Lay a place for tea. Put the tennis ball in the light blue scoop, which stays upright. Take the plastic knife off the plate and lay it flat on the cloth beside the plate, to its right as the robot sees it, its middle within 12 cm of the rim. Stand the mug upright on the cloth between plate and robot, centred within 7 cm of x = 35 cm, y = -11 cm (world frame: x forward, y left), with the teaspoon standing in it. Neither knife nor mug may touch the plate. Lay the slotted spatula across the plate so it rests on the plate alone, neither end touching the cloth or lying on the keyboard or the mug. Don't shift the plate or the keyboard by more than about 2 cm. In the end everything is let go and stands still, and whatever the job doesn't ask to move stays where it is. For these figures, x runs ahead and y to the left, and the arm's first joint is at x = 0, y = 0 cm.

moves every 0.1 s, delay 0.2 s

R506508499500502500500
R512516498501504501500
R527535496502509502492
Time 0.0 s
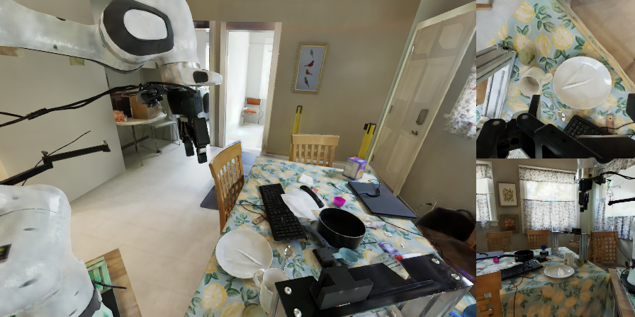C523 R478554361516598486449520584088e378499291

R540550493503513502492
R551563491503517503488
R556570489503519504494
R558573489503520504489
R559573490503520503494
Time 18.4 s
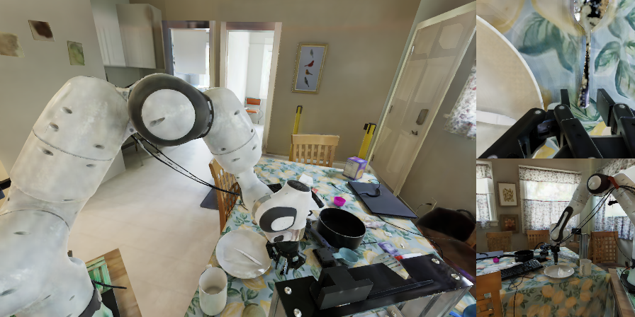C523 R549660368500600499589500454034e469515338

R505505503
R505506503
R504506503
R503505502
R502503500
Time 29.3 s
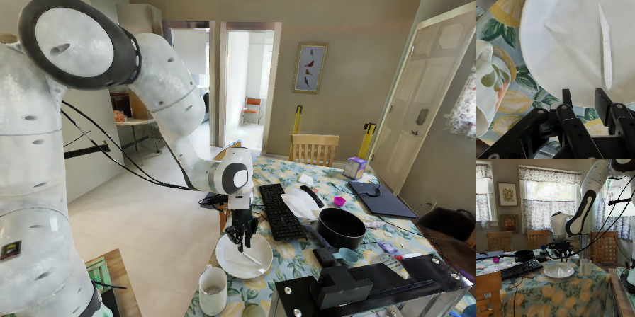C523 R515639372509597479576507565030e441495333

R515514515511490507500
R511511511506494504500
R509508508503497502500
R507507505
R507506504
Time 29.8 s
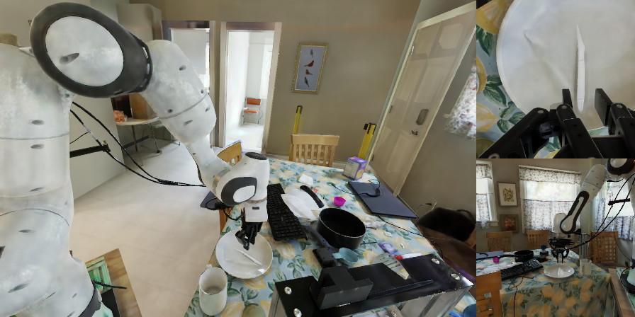C523 R519642377501600499565500576030e446497332

R507506503
R507505502
R505504501
R503503501
hold
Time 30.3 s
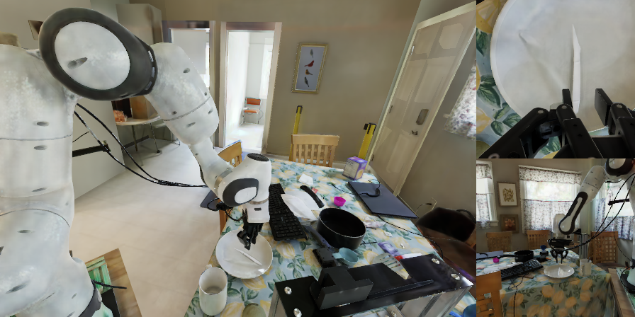C523 R520643378500600500564500577030e447498333

hold
R499498500
R498498499
R499498499
R498498499
R498498499
R498498499
R498498499
R498498499
R498507499500499500500
R498515499500497500500
R499524499500497500500
R499529499
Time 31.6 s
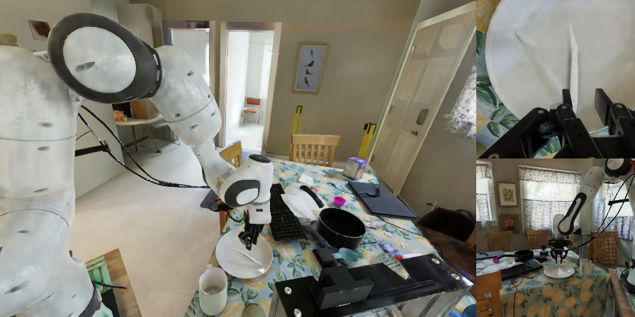C523 R521644378500600500564500577030e449499333

R500531499
R500527499
R501523500
R502519500
R503517500
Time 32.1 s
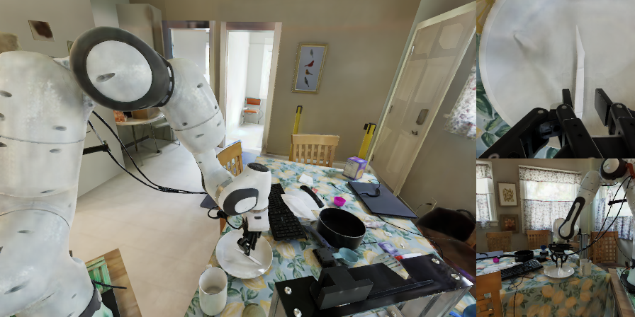C523 R520651378500600500563500578030e453501335

R503515500
R504515500
R504516500
R504513501
R505511501
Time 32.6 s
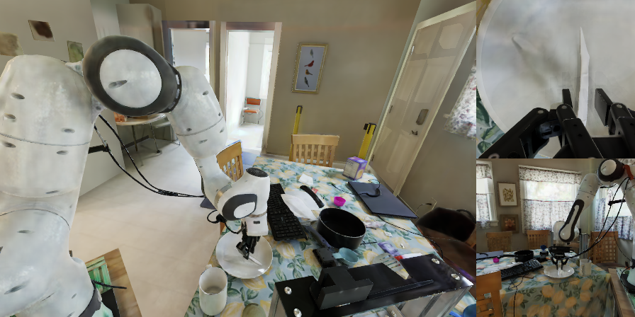C523 R519655378500600500563500578030e455503337

R505508501
R505507501
R505506501
R505506501
R505506500
R504505500
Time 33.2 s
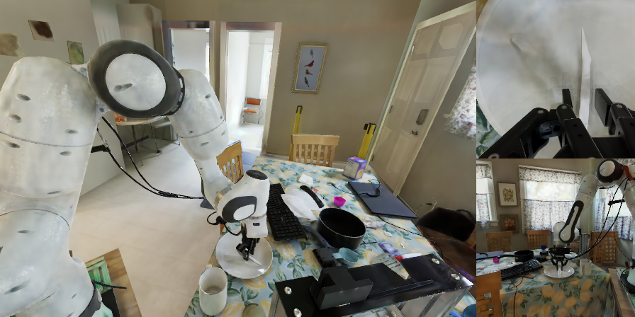C523 R520657378500600501563500578030e456504337

R503503499
R502501499
hold
hold
hold
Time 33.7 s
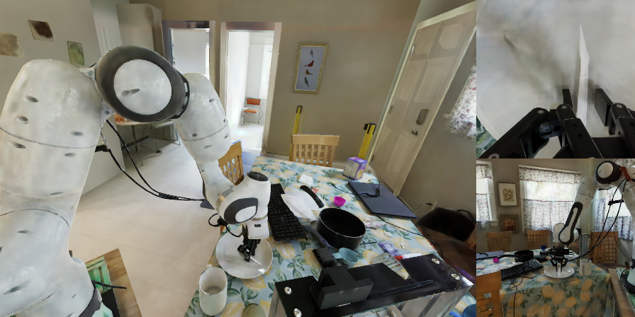C523 R521659378500600500562500579030e458505338

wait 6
R499499499499500500470
R499499499499500500470
R498499500500500500474
R498499500500501500483
R498499501500501500491
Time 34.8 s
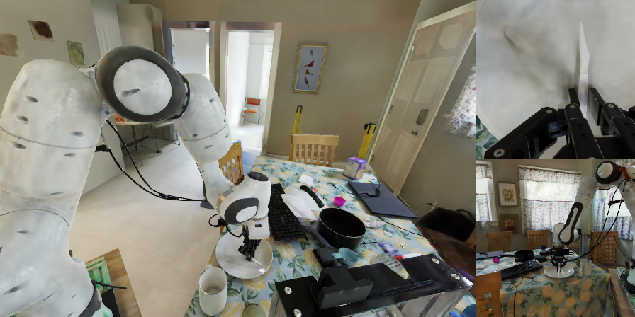C523 R521659378500600500561500579013e458505338

R498499501500501500491
R498499500500501500491
R498499500
R498499500
R498499500
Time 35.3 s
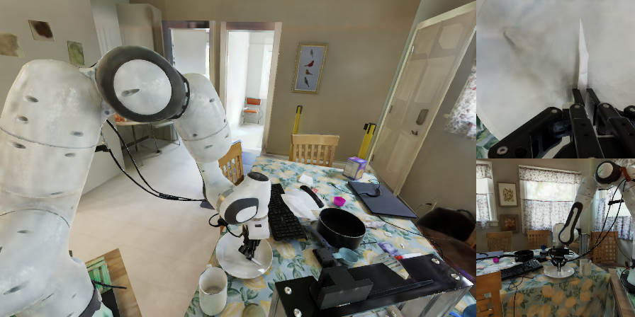C523 R521659378500600500562500579010e458505338

R498499500
R498486499
R499474498500499501491
R509465488500484501491
R519461479499469501491
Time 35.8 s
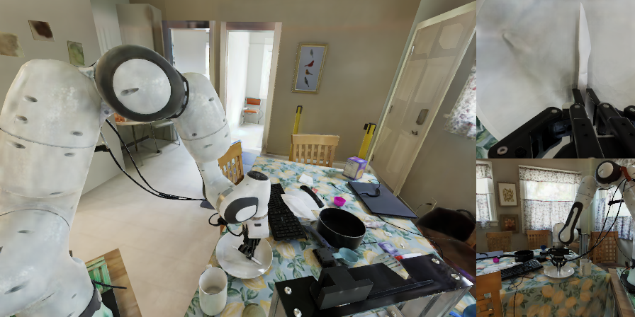C523 R521657379501600500562500578010e456504337

R531468467500453501491
R528480470500459501491
R534489467500453501491
R526497478499463502491
R533500475499453502491
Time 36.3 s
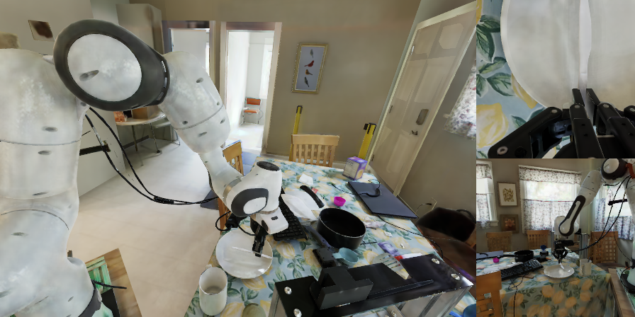C523 R529646369502600500523500597010e453500330

R540502473500446502491
R536504479500455502491
R535507480500461502491
R531508484500465502491
R522508493501474502491
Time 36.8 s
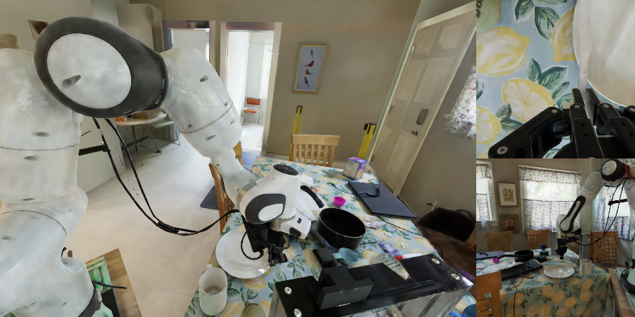C523 R538644360502600499474502597010e456501325

R516508498501484502491
R511507501501491502491
R509506503501494502491
R508506503501496502491
R508506502501497502491
